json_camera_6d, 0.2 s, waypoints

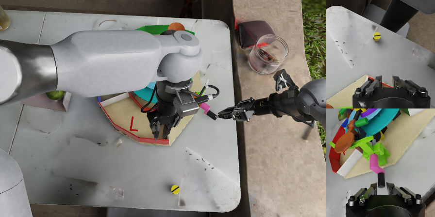R 187 20 904, -74 18 65, 52 -46 72, 21. L -10 83 784, -14 64 75, -91 22 -36, 22. Camera 896, 0 -37 -93
{"right": {"position": [0.187, 0.020, 0.904], "rotation": [-0.423, -0.871, -0.249, 0.520, -0.458, 0.721], "gripper": 0.021}, "left": {"position": [-0.010, 0.083, 0.784], "rotation": [0.392, 0.736, -0.552, -0.909, 0.217, -0.357], "gripper": 0.022}}

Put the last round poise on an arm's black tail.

{"right": {"position": [0.187, 0.020, 0.904], "rotation": [-0.423, -0.871, -0.249, 0.520, -0.459, 0.721], "gripper": 0.020}, "left": {"position": [-0.008, 0.112, 0.796], "rotation": [0.207, 0.776, -0.596, -0.959, 0.039, -0.282], "gripper": 0.021}}
